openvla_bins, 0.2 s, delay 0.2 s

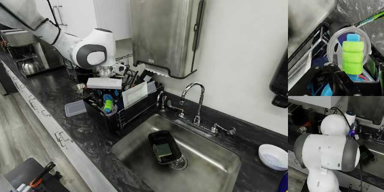R -179 38 721, -8 83 55, -100 -4 -7, 54. Camera 597, -2 -86 -51

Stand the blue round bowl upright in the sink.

128 128 128 128 127 128 6
